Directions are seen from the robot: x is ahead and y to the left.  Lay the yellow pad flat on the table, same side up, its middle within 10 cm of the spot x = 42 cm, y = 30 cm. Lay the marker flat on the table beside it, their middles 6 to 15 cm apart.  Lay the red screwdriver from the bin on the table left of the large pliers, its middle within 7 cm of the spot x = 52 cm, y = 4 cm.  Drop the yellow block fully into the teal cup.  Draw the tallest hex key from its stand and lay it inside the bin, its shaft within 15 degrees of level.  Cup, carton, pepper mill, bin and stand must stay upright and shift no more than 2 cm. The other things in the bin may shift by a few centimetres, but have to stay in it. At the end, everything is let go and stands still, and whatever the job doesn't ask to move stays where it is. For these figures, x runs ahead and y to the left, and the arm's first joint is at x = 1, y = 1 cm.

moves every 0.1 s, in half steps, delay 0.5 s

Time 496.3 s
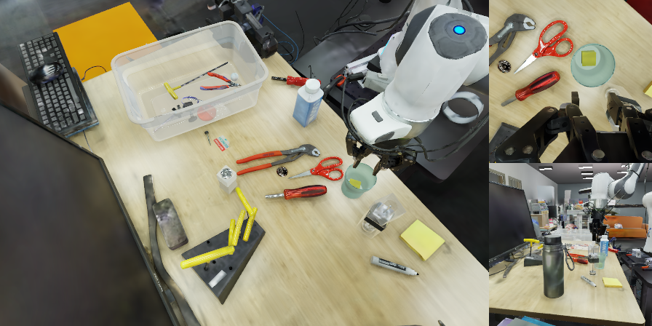C562 R568657330499600497592500460039e614519413

R499504496
R501504496
R501504496
R501504496
R501502496
R501502496
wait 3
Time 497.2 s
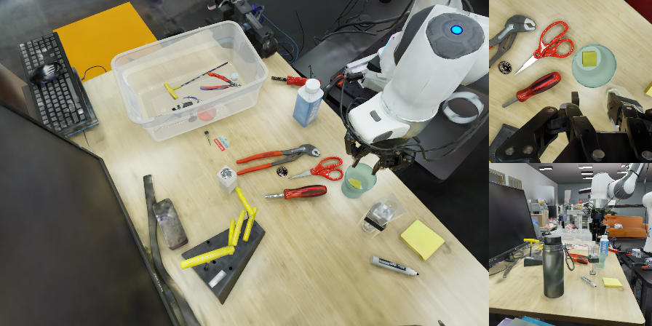C562 R568658330499600497591500460039e614519412

hold
hold
hold
hold
hold
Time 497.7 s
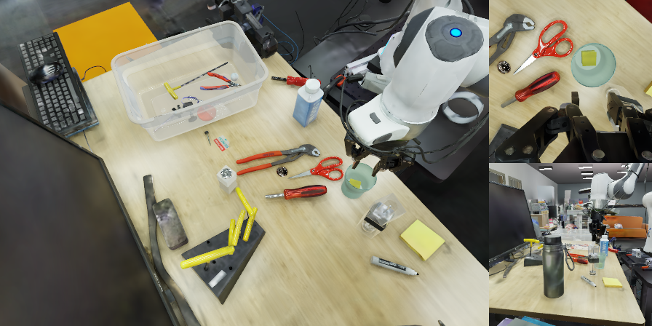C562 R568658330500600498591499460039e613519412

hold
hold
hold
hold
hold
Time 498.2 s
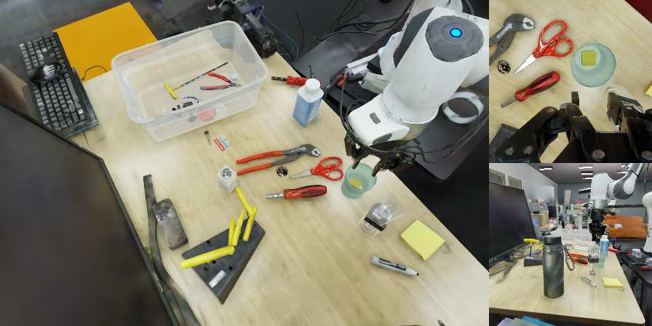C562 R568658330500600498591499460039e613519412

hold
hold
hold
hold
hold
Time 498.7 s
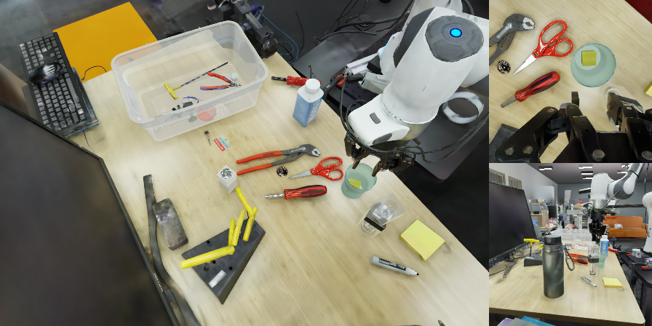C562 R568658330500600498591499460039e613519412

done
